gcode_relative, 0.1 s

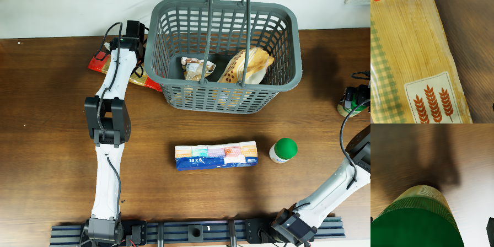R 398 -576 56, 26 -5 -97, -22 -98 0, 109. L 586 237 30, 34 28 -90, 78 -61 11, 116. Camera 23 24 894, 36 0 -93, -2 -100 -1

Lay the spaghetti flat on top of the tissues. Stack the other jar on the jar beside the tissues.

T1 G91 G1 X0.0 Y0.0 Z0.0 A0.0 B0.0 C0.0 S109.7
T2 G91 G1 X0.4 Y-0.1 Z0.0 A0.0 B0.0 C0.0 S116.7
